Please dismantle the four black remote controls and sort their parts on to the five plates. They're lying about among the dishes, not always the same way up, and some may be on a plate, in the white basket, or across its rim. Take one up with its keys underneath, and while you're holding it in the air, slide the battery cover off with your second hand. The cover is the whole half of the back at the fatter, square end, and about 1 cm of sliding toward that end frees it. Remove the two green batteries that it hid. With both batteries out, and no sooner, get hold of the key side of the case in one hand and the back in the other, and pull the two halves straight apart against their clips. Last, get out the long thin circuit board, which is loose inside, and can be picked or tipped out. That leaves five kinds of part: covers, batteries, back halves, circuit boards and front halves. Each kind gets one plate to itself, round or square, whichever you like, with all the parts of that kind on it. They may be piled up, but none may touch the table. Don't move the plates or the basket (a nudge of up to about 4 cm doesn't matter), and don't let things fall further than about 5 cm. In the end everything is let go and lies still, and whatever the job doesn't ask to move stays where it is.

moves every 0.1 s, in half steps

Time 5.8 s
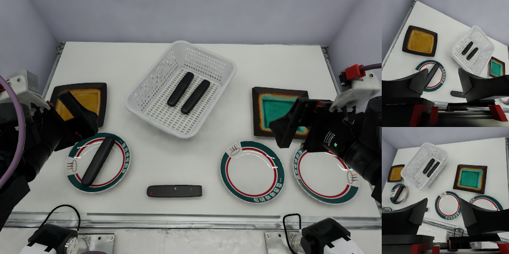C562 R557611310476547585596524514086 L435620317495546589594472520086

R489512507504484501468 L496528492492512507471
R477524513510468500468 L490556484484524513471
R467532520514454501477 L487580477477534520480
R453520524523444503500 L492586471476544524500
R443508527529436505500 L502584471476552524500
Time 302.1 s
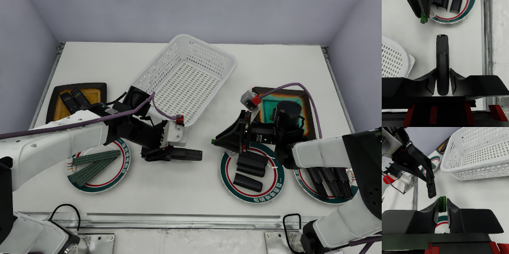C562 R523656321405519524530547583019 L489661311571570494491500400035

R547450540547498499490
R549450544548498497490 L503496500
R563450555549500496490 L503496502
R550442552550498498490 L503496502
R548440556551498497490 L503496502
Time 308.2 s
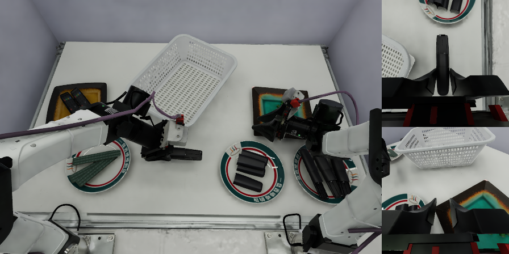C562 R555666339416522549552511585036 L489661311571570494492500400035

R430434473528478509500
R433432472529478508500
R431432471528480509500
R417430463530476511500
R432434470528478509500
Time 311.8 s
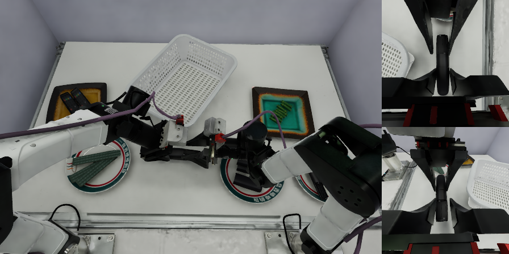C562 R498656311401508512511498599035 L489661311570571494492499400035

R487472494508492509500 L507496501
R492474497507494508500
R501482498505496507500 L491508498498498506490
R504490498 L488510499498496509490
R504494501 L488510499498496509490
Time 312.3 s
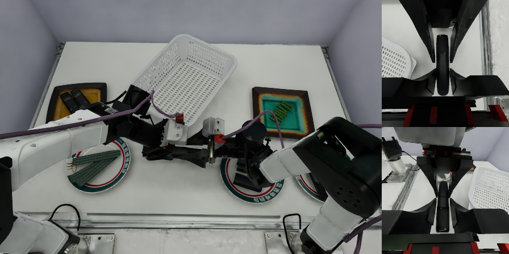C562 R496653310400504508508495600035 L491660311574567493490500400035

R504500501 L488510499498496509490
R503502500 L488510499499496507490
R503504502 L488510499499496507490
R503504502 L491508498
R503504502 L492506497
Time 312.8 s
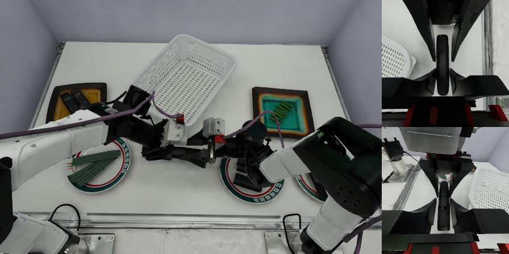C562 R496652310400504507507494600035 L490660311572569494492500400035

R503504502 L495504496
R502502501 L498502496
L498504496
L498504496
L498504496
hold
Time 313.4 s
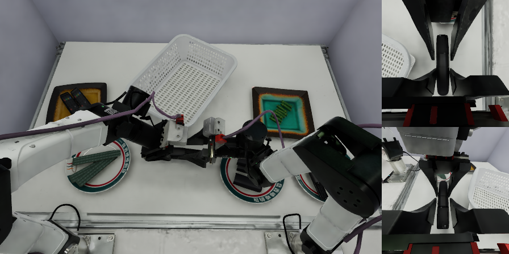C562 R496652310400504507507494600035 L489661311571570494492500400035

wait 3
R500508503
R499514504497500498500
R498520506495500496500
R498518506
R498510506
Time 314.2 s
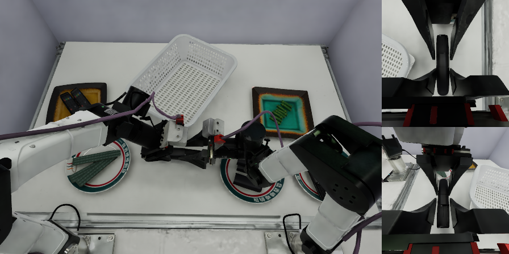C562 R496655310400505507507496600035 L489661311571570494492500400035

R497502508
R497500508
R497500508
R497500508
R498500506
R498502503
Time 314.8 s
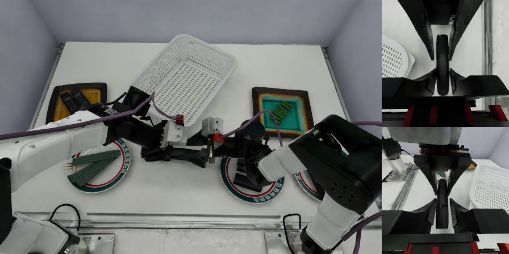C562 R496655311400505508507497600035 L489661311571570494492500400035

hold
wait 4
R500504500498500499500
R501510498
R501512498
R501516498497500498500
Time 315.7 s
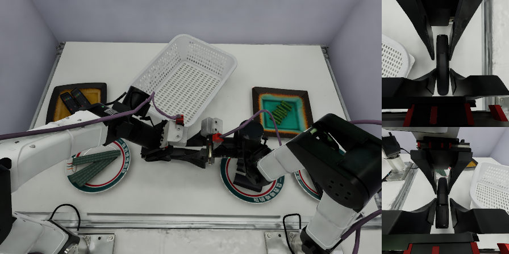C562 R496657311401507507507498600035 L489661311571570494492500400035

R501514498497500498500
R501508498
R501506498
hold
hold
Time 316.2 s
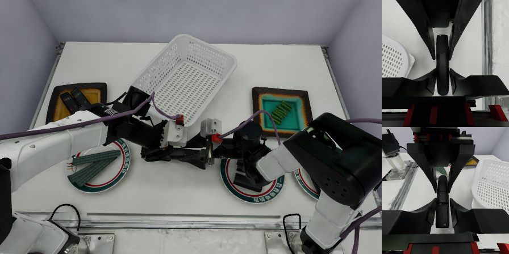C562 R496658311401508507507500600035 L489661311571570494492500400035

hold
R500500500500500500485
R500500500500500500485
R500500500500500500487
R500500500500500500489
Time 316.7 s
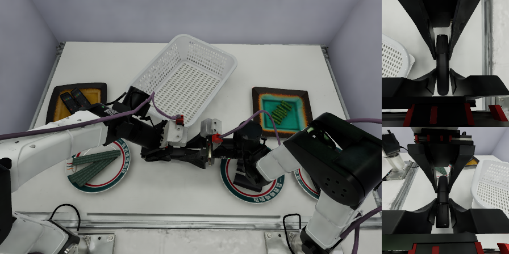C562 R496658311401507507507499600032 L489661311571570494492500400035

R500500500500500500489
R500500500500502500489
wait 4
L502500501498502499521
L502498501498502499521
L502498501498500499520
hold
L498502503
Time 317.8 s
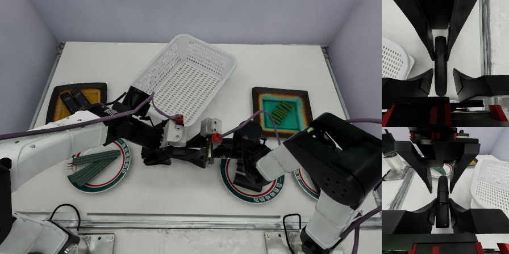C562 R496658311401508509509499600032 L490661310572569493491499400055

L498502503
L498502503
L495506506500498487500
R501500496 L492510507498498470500
L492514504497500455500
L494516498498502448500
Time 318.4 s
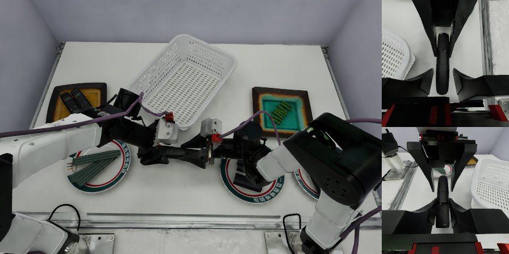C562 R496658311401508509509500600032 L487662311580560495495498400055

L505508497499506446500
L512504497502506446500
L512504497501506450500
L509506495500506454500
L508502496498506460500
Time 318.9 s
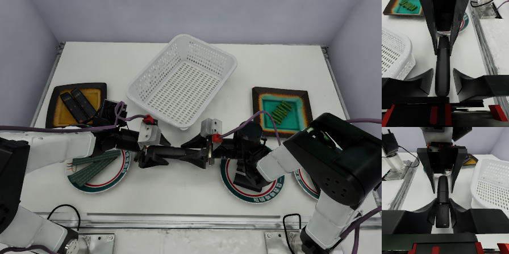C562 R496658311401508509509500600032 L487664312593535495494500400055

L507500495498506463500
L506500492496504469500
L503502490497504472500
L503500490496504482500
L502500491497502488500
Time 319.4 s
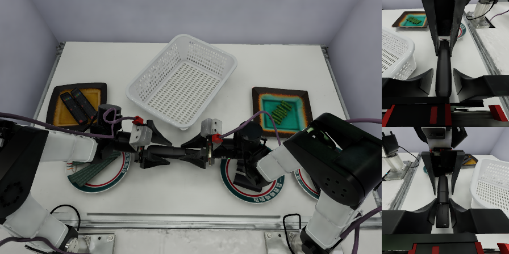C562 R496658311401508509509499600032 L488664312598520493493502400055

L502500491497502495500
L499506489495502496500
L498512486493500499500
L498512486493500499500
L497514488492500501500
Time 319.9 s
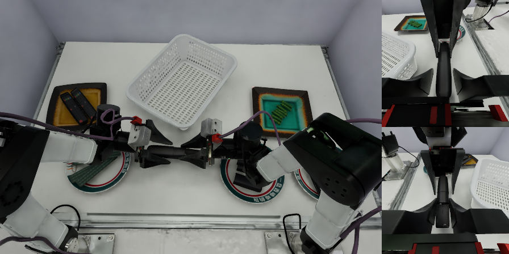C562 R496658311401508509509499600032 L488663312598518493492503400055

L498510493493500499500
L498506496
hold
hold
hold
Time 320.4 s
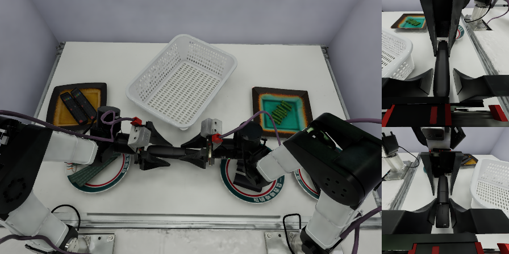C562 R496658311401508509509499600032 L488664311598517492492500400055

hold
L500496500
L500494500
L500494500502500501490
L500494500502500501490
L500494500502500501493
L502494501
L502494501
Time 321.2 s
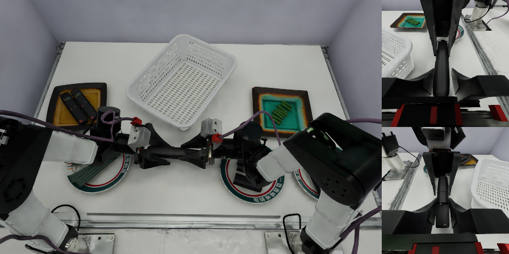C562 R496658311401508509509499600032 L488664311598517492492499400046

L500492503
L500492503503500500460
L501492506503500500460
L502494504503500500465
R502500504 L502496504503500500465
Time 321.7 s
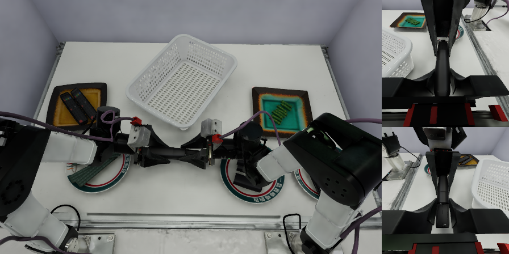C562 R496658310401507507507500600032 L488664311598518492493499400035

R502502504 L501496506503500500465
R499484504503502500490 L501496506
R498466503506502499490 L501496506
R499452504507502501490 L502496504
R501444506510504500490 L501500506
R501452506510502500490 L499508504
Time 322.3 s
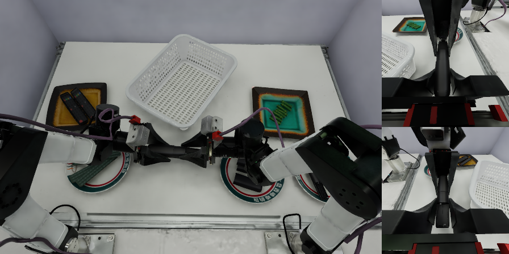C562 R496655311401509509509501600032 L488661311598516491491501400035

R499452504512502501490 L498516503
R499450504513500506490 L497520500496496505490
R499446504515500507490 L496522502495494506490
R498448506517498508490 L496522502495494506490
R498444503518498509490 L493524502494492508490
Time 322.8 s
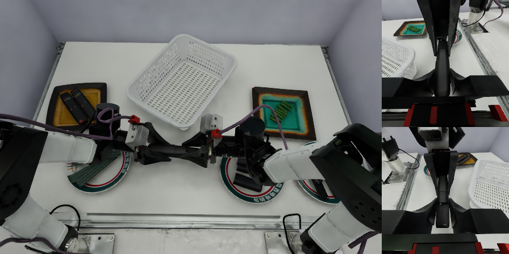C562 R497653310401512511511502599032 L489660311598514489489504401035

R498440506518496509490 L493526502493492509490
R499436504520498510490 L493526502493492509490
R499432507521498512490 L492526501491492508490
R499440507520496510490 L492524501492492507490
R501468506513498506490 L495516496495496503490
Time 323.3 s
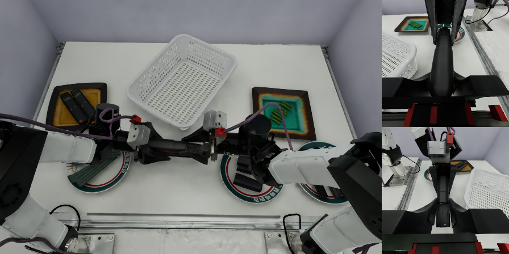C562 R497646310401507512511496599032 L488662312598518493493502400035

R501486506507498501490 L499512492
R499488504507498501490 L502508491
R499488504507498501490 L502502494
R501488506507498501490 L502498497
R501488506506498502490 L501494498
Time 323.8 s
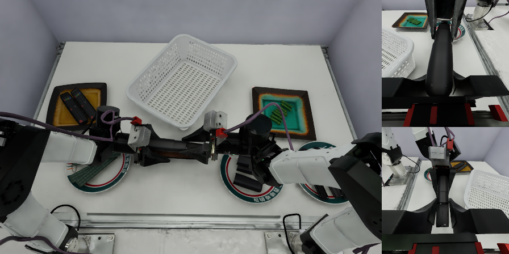C562 R497645311401507511511494599032 L488664312598519494494500400035

R499490504 L501494498
R496492505 L501496498
R495494503 L501496498
R496494505 L501496498
L500496497
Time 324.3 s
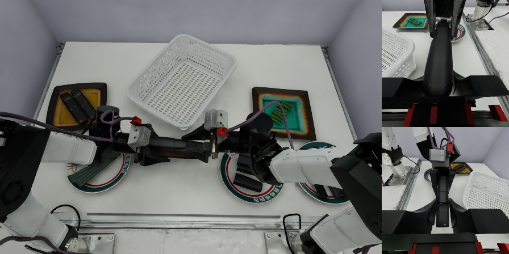C562 R497644311401506511510493599032 L488664312598518494494501400035

L500498497
L500498497
L501498496
L501498496
hold
R530496498491498498490
R558490495485496496490
R559488493485496496490
R571490485487502497490
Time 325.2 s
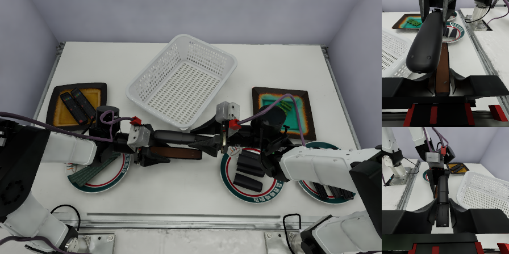C562 R504640314401505512512493599032 L488663311598517493493500400035

R573508469485502496490
R584522462482506494490
R594528465482516494490 L483494499492494501490
R593532463484522495490 L465488496480486502490
R585540463482524494490 L458482492475482503490
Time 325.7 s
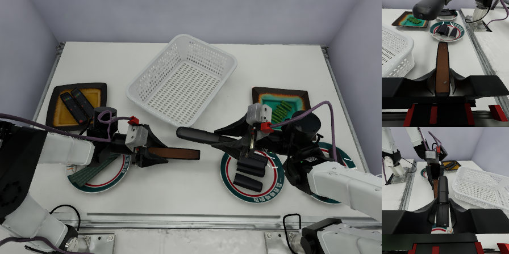C562 R520637312403505524523494597032 L485663311598518496496496400035

R584544467482528494490 L452476490470480502490
R585544470481530495490 L454478487467480500490
R583546469481530495490 L454486484464482500490
R585548470479532494490 L451490482462480500490
R585552470478532495490 L452488480462482500490
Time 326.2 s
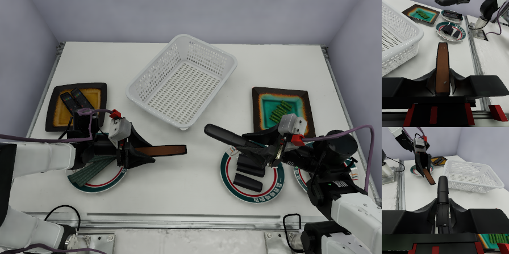C562 R537637310411506545545493589032 L475660310598519507510480403035

R580556469475530496490 L455488480463482502490
R580564466474530497490 L455490477462482500490
R580566464470528499490 L455492477462482500490
R573568463472526501490 L456492481467482500490
R571566462470524502490 L454488484467482500490
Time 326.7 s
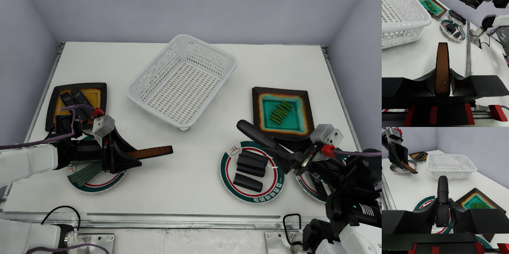C562 R556638308427509567567491574032 L466659307596522516524459412035

R567566461471524505490 L451484487469482501490
R557562463473520509490 L455484493472484501490
R556550465478520508490 L449484490470482502490
R557538466484518508490 L446488485468480502490
R542526472489514507490 L454492487472484503490
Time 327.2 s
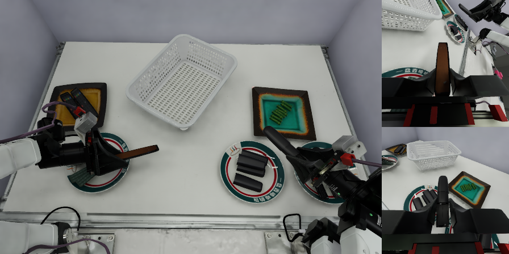C562 R573644305445516582583496556032 L456657305594524526535443426035

R544522473491514508490 L453496486469484504490
R542524472493514509490 L451500484465484506490
R537516476495512509490 L454502487468486505490
R546516477497518508490 L451504484467484507490
R541512477501518506490 L454506481465486506490
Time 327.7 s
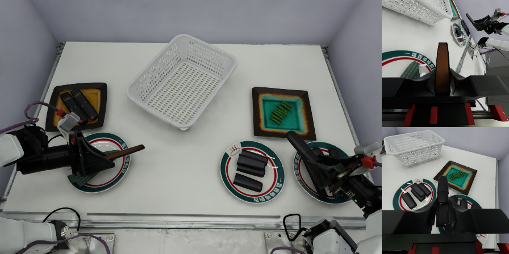C562 R587648302460522589591499542032 L447656304590529533544432441035

R549506480503522505490 L454506481465486506490
R559502483503526505490 L448506485463484504490
R558504485504526508490 L448508482463486504490
R557502486504526508490 L450506483463486504490
R564500490505528507490 L458508482463488502490
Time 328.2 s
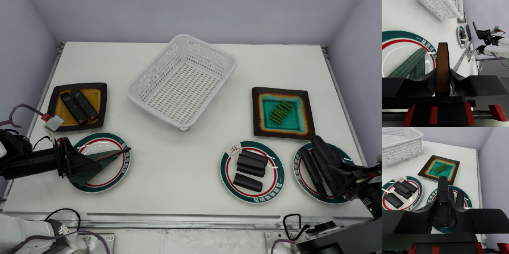C562 R602650298480524595598497522032 L437658302585536539551423461035

R565502492503526505490 L470508484464490497490
R562504493504526508490 L476506486464492494490
R545506495501520511490 L483504489468494495490
R521510496502512514490 L486502492465490490490
R501514498500506516490 L489502491457486484490
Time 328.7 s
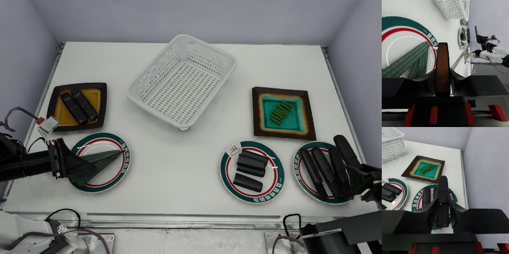C562 R613648298493522597599491509032 L434659301584539539550416477035

R488518499499502517490 L491504493449484478490
R484518498499502517490 L494506495446482475490
R482520496498502519490 L495504496446482475490
R481520498498502519490 L495502496445482472490
R481520498499500517490 L494502498445482472490
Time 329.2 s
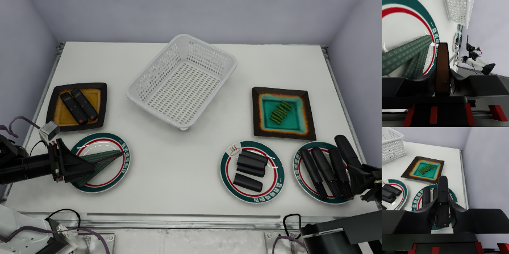C562 R613649298494522597600494508032 L434661300585536539537407506035

R484516498500500513490 L494502501445480472490
R491508498499500507490 L497498500445480472490
R494502501 L496496502447480474490
R496498499 L496494505445478477490
L498492506445476479490
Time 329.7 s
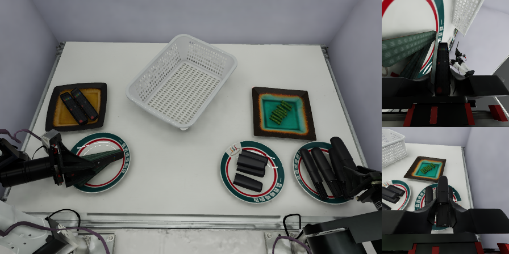C562 R612651297493522597600500507032 L433661300585535539520409536035

L501488508444476484490
L504486508443476485490
L505486504456484491490
L505486504455484493490
L506488502451484494490
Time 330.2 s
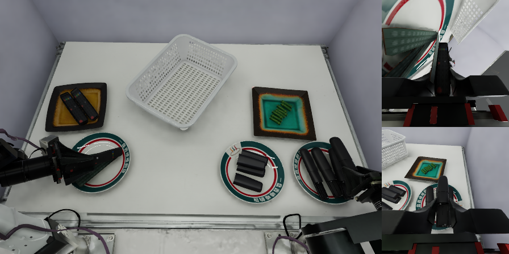C562 R611651297493522597600501507032 L433659303582538542506420559035

L507494498458488495490
L508492499455486495490
R503498502 L507494501451484494490
L508496496458488495490
L505498497468494498490
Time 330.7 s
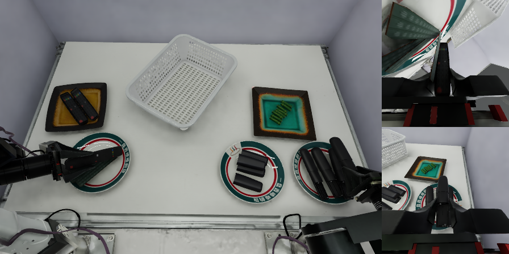C562 R611651297493522597600500507032 L433656304580543542497434575035

L505502494480498500490
L505506491484500500490
L505504491489502501490
L505504491490504503490
L506504492493504502490
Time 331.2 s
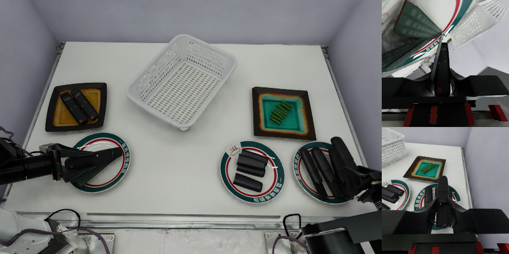C562 R612651297493522597600498507032 L434657304579545540496438578035

L505502494494502501490
L504498495
L502498497
L502498497
hold
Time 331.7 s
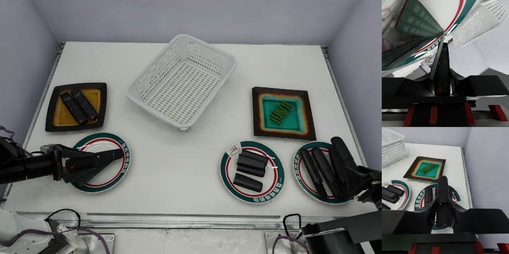C562 R612651297494522597600499507032 L434657303579547539497440580035

hold
hold
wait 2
R498524499506500502490 L507476485500500503490
R498548496512500501490 L515454471502498507490
R498556496512500501490 L510430485505498517490
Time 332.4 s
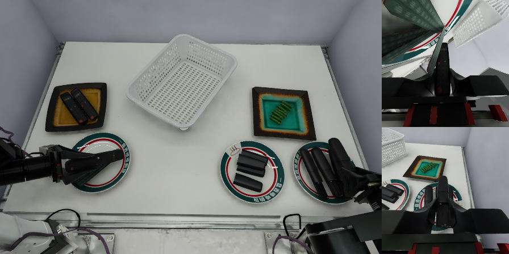C562 R611655297493521598600501507032 L436653301578548539498438579035

R503546500510500497490 L501418506506498525490
R510524503509498489490 L489422524505498527490
R513516503507498485490 L479422542504496534490
R509520502506498492490 L473424550506494538490
R502520501504498495490 L477442543502494532490
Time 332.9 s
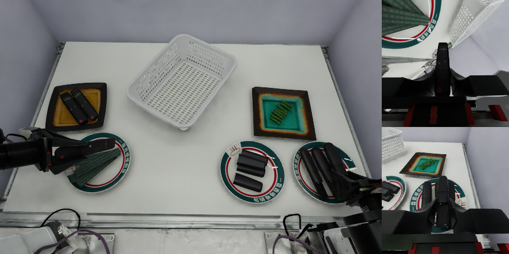C562 R611662297493519598600502506032 L435638305568559543510434574035

R502512501505498494490 L474442546504492537490
R502502501503498492490 L470444550505492539490
R502500501504498495514 L466438560510492549490
R497500500504498498512 L462434567515492555490
R497500500504498498510 L458442569515490555490
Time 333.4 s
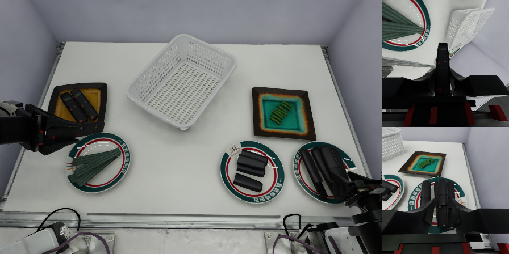C562 R612663297493518598600501507043 L432627312551572546526436572035

L456450569515488558490
R498484499 L450460573517486559490
R498468499 L448464579520488559490
R500450500 L444470583523488561490
R504434501 L442472589524488563490
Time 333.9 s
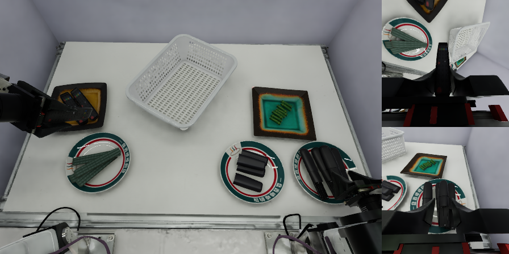C562 R611659297493517598600498507043 L429622320527582550544443570035

R504448501 L441482594526488564490
R500470500 L439486597527486562490
R496490499498500509500 L438490601532486563490
R500492500 L437490603532486563490
R503490500 L438498604533486564490
